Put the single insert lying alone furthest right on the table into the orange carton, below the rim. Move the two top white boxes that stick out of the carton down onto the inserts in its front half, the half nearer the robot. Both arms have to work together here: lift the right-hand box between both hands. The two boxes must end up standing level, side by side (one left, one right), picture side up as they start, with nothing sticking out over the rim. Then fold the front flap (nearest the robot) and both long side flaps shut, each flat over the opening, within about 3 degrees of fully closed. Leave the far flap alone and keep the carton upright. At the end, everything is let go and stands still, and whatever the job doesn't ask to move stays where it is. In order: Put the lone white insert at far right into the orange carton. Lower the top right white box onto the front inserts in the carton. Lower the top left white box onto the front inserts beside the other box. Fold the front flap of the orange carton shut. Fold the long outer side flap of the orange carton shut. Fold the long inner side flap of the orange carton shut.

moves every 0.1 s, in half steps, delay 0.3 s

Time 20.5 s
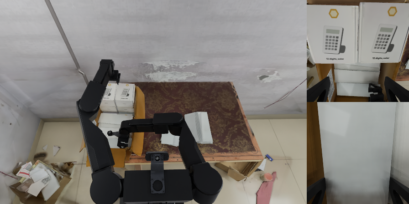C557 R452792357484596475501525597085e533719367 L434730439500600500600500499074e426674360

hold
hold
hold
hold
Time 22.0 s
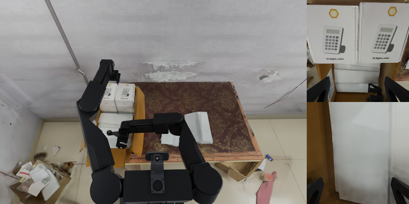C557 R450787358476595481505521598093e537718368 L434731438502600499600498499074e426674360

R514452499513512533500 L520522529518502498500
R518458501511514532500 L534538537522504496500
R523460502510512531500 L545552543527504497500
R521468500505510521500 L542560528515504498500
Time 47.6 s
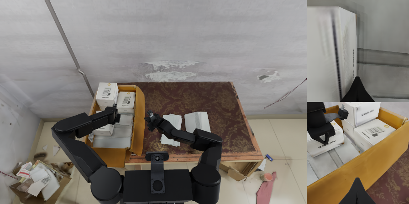C557 R488755388431547555563500578000e595747349 L433785391492600499600508495000e392699343

L485498505
L486500504
L487500505
L487500505
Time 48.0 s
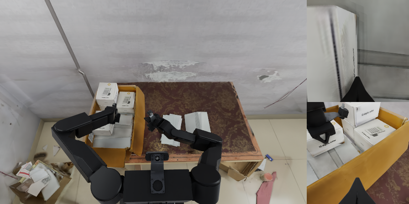C557 R488755388431547555563500578000e595747349 L432785392491600500599509495000e393699343

L487500505
L486500504
L487500502
L489500503
L489500503
L489500503
L489500503
L494500503
L501498501500498500500
L511478499503500497500
L520458499504502493500
L516420503511502488500
L516394509516504482500
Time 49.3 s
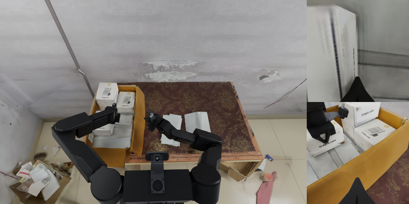C557 R488755388431547555563500578000e595747349 L432784392490600500599510496000e392697342

L494396527519506482500
L471412541519506488500
L453442543514502494500
L443454551514500496500e480496474
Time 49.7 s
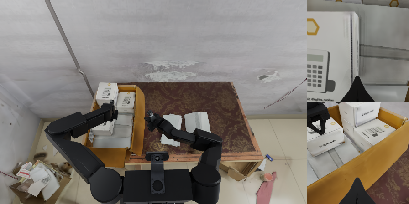C557 R488755388431547555563500578000e595747349 L431769394498600508600502495000e387692337

L443462554513500498500e485500481
L465474536508498497500
L463480534507498498500
L459474539508502497500
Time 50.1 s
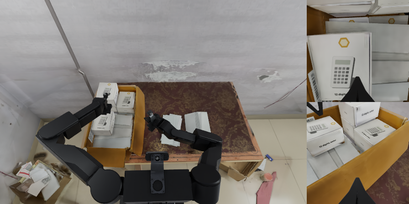C557 R488755388431547555563500578000e595747349 L421760402501599516600500492000e383689332

L443464551513498498500
L458468537510496498500
L467472546513498498500
L469476558514504496500
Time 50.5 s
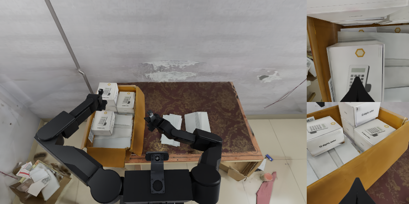C557 R488755388431547555563500578000e595747349 L414759406501598518600500491000e382689330

L459476569515500498500
L468486577517498496500
L485496579517502496500
L490504580515502498500
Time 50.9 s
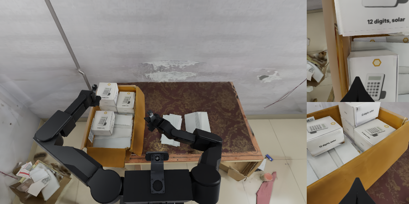C557 R488755388431547555563500578000e595747349 L402755415501597525600501492000e382689331

L495512550507500498500
L495516550508498497500
L498518565514502496500
L498526577514502496500
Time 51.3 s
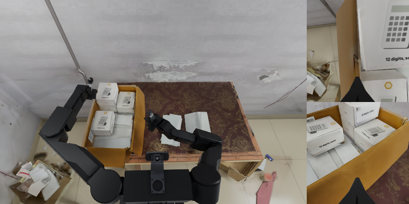C557 R488755388431547555563500578000e595747349 L397754428502594535600501492000e387690336

L504536573514500496500e551544554
L501542571514496496500e554548554
L505544554510496492500
L520546540
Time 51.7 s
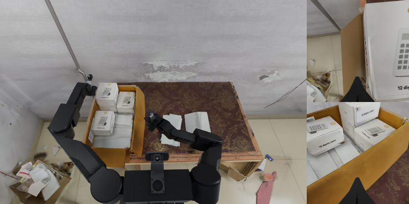C557 R488755388431547555563500578000e595747349 L394756441502589545599503490000e393694344

L534542534
L565534521497500497500
L588528510493502496500
L608514503493508496500
